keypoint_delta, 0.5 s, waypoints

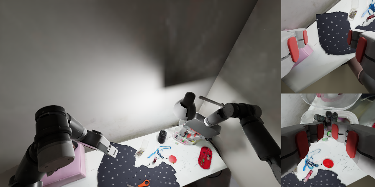R 310 831 420, -13 97 22, 82 24 -52, 24. L -175 667 260, 6 98 20, 93 1 -36, 106. Base. Camera 905, 1 72 70, 100 -1 0

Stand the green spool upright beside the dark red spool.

R500507500503501499495499503 L500500500496500502504500498 B500500500
